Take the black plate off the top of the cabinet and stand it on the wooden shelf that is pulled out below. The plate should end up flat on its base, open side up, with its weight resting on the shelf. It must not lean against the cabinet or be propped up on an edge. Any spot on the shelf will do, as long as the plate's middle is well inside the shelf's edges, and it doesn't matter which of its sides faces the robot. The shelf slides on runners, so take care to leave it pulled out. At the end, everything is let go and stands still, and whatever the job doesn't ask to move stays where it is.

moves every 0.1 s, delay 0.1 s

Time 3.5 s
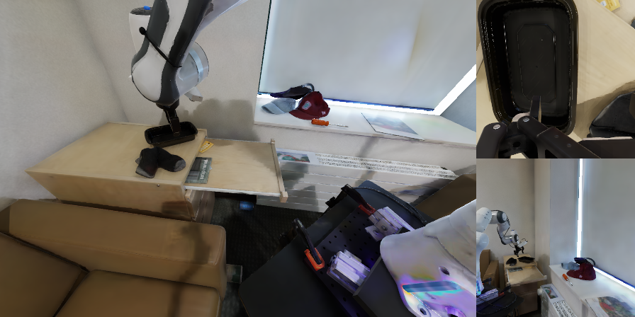C540 R439581386485595529549532419090e533464308

hold
hold
hold
R499506502500500500460
R498513504500500500460
R495526508500500500460
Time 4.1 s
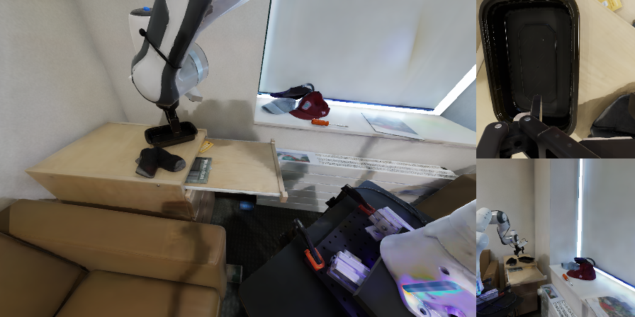C540 R439581386485595529549532419083e533465309

R493535511500500500463
R493531511500500501472
R492529512500500502482
R491524512500499502492
R491520512
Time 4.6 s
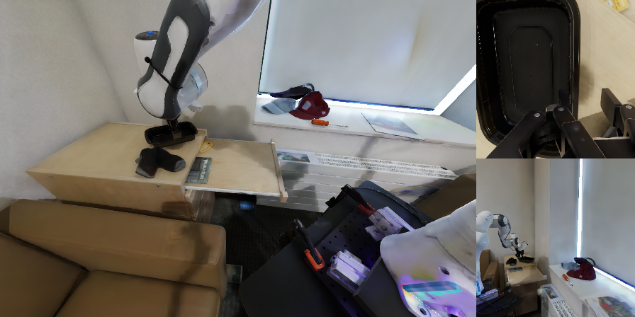C540 R438592388487595529550532419040e530473311

R492517511
R493514509
R494512508
R494511507
R494510507
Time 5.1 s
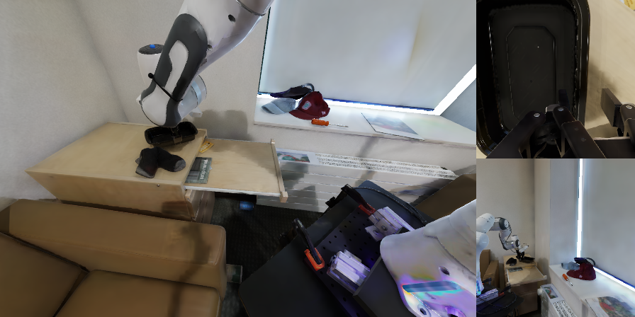C540 R436598391487595530550532420041e528479312

R495510507
R495510506
R496508505
R497505504
R497502503499500503500
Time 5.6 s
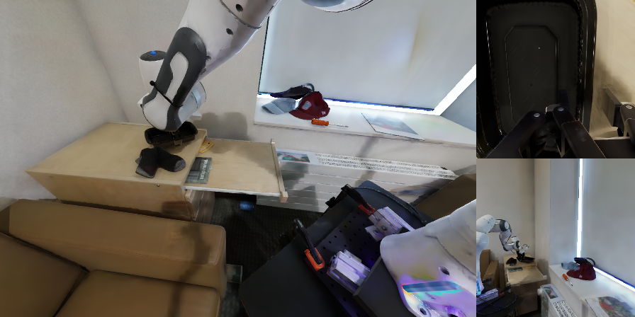C540 R436601392487595530551532420041e528482313

R497501503498501503500
R498500503498501503500
R498500503498501502500
R498501501
R498502499
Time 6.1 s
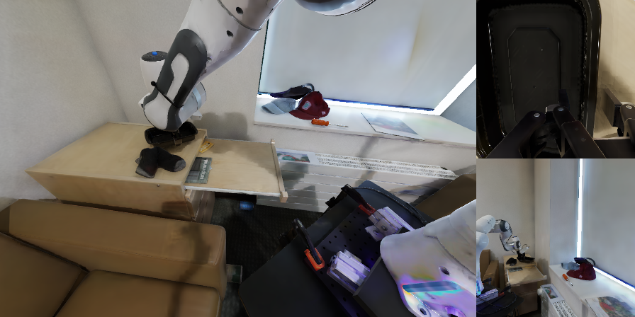C540 R436601393486594530550533420041e528483314

R498502498
R498501498
R498500498
hold
hold
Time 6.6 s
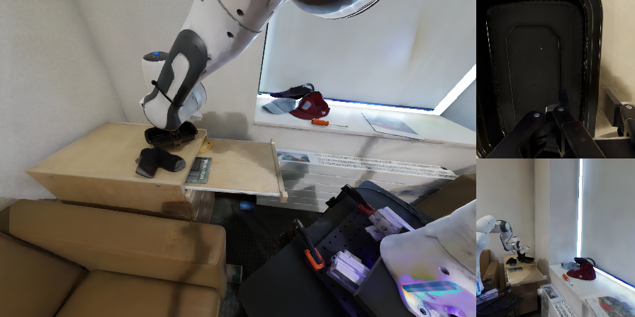C540 R435601393485595528549532419041e528484314

hold
hold
R501500500501500500460
R501500500501500500460
R501500500501500500462
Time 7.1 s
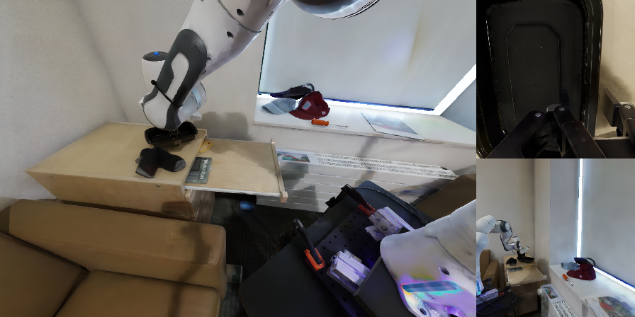C540 R435601393485595528549532419034e528484314

R501500500501500500472
R501500500500500500481
R501500500500500500489
R502500500500500500489
R502500500500500500489
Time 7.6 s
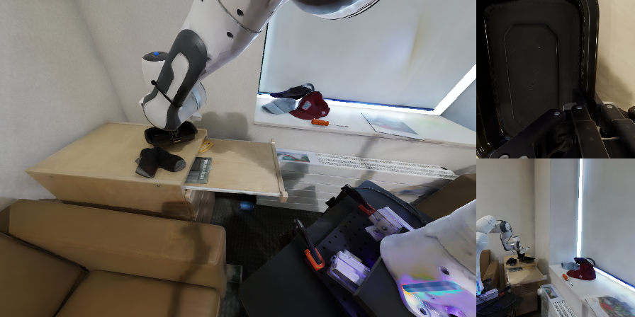C540 R435601393485595529549532419012e528484314

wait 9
R502500499
R502500499
R502500499
R502500499
hold
hold
hold
R501487499
R500475499
R508460496
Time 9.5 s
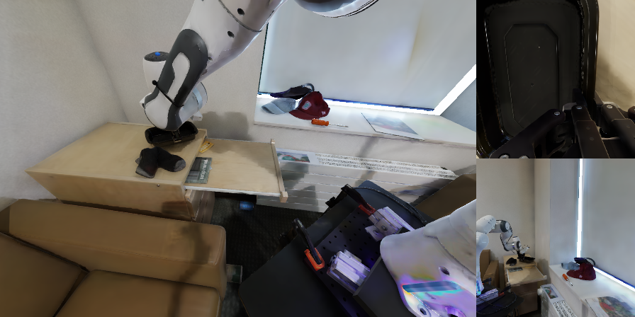C540 R435600393485595529549532419012e529481314

R515447493500502500490
R529454488500504499490
R540464483500505499490
R544477480500506499490
R546487478500507500490
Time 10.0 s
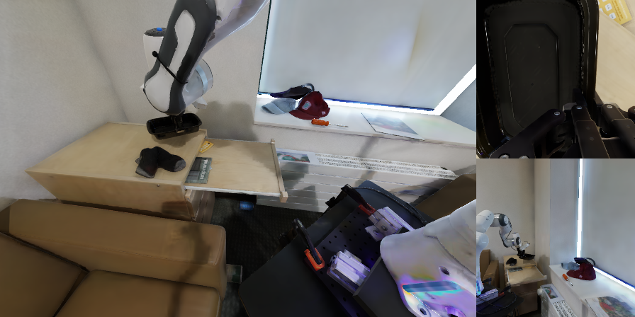C540 R443588391486595529548532418012e533469312

R546492477501507501490
R545493478501507501490
R544492478502507501490
R543491479502507501490
R542490479502507501490
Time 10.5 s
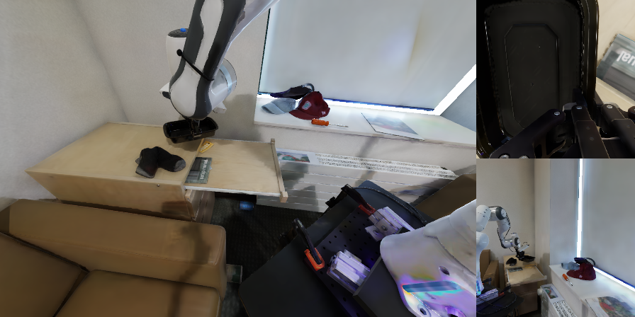C540 R461589384489595529541530414012e538457307

R541490480502507501490
R541490480502507502490
R540490481502506502490
R539491481502506502490
R538491481502506501490
